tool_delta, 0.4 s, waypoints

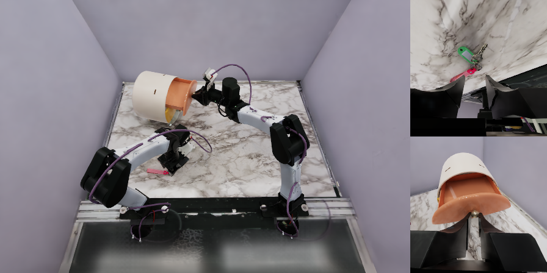R -45 637 590, -87 7 49, 49 1 87, 18. L -164 810 285, -2 100 -1, 72 0 -70, 50. Camera 852, 0 87 49, 100 0 0

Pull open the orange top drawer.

R501502480500500500487 L500500500500500500499
